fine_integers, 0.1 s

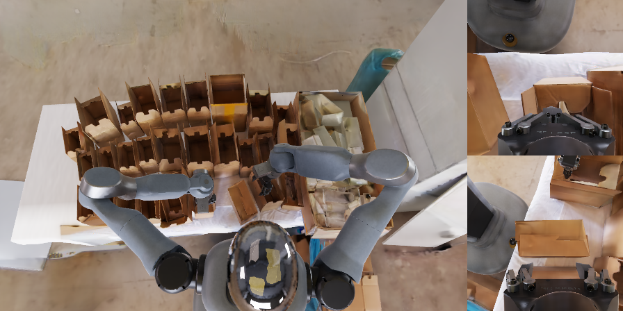R 364 -25 242, -11 23 -97, 90 44 0, 67. L 302 197 127, 0 0 -100, -12 99 0, 0. Camera 4 54 1440, 39 3 -92, 7 -100 0
36399,-2497,24179,-15395,-24749,-2087,6720,30247,19685,12725,1909,-31324,26,0

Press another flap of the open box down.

36386,-2502,24173,-15384,-24736,-2088,6570,30418,19505,16088,1906,-31350,65,0
